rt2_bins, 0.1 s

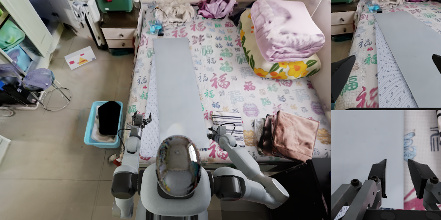R 435 -280 276, 49 17 -85, 11 -98 -13, 30. L 532 215 450, 95 -13 -26, -14 -99 -1, 98. Camera -112 26 1620, 49 3 -87, 3 -100 -1

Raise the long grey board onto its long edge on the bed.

0 126 128 121 129 132 128 182 128 128 128 128 128 128 0
